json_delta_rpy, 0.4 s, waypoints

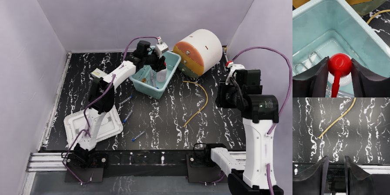R 177 -298 314, 66 1 -75, 1 -100 -1, 27. L 509 -93 147, 36 -84 -41, -91 -41 4, 33. Camera -179 -1 949, 50 1 -86, 0 -100 -1

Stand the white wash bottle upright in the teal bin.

{"right": {"position": {"x": 0.1, "y": 0.0, "z": 1.1}, "rotation": {"roll": 0.0, "pitch": 0.1, "yaw": 0.2}}, "left": {"position": {"x": 6.0, "y": -9.0, "z": -9.5}, "rotation": {"roll": -2.3, "pitch": -3.0, "yaw": -0.7}, "grip": 0.00}}
